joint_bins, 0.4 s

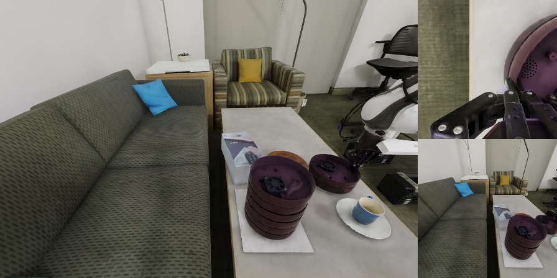R joints -14 89 -2 -58 12 148 -15, 652 -171 59, 1 7 -100, 18 98 7, 4. Camera 264 472 547, 82 -13 -55, -17 -98 -3

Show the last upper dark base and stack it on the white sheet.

128 126 128 126 128 128 128 1
